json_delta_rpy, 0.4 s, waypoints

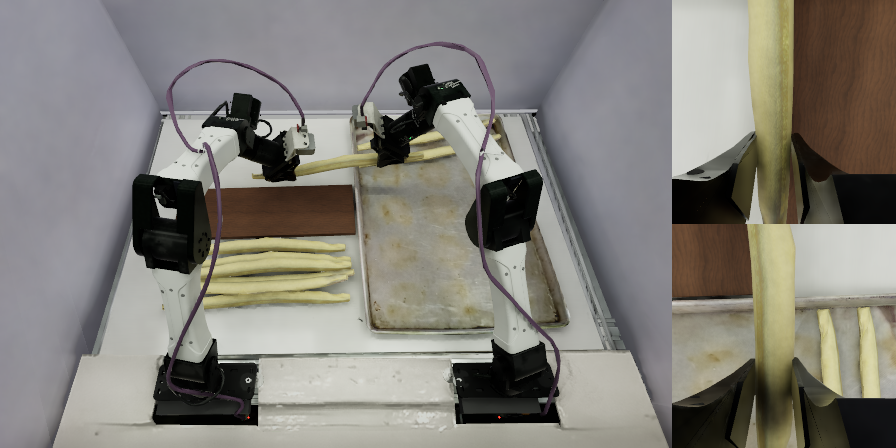R 487 -68 141, 10 64 -76, 99 0 12, 28. L 473 141 109, 22 -70 -68, -97 -16 -16, 27. Camera -109 45 859, 50 -1 -87, -1 -100 1

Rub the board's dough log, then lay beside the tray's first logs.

{"right": {"position": {"x": 20.3, "y": -86.0, "z": -22.5}, "rotation": {"roll": -14.5, "pitch": -3.1, "yaw": 1.6}, "grip": 0.26}, "left": {"position": {"x": -0.5, "y": -84.4, "z": 18.9}, "rotation": {"roll": -2.3, "pitch": -0.8, "yaw": 3.2}, "grip": 0.24}}
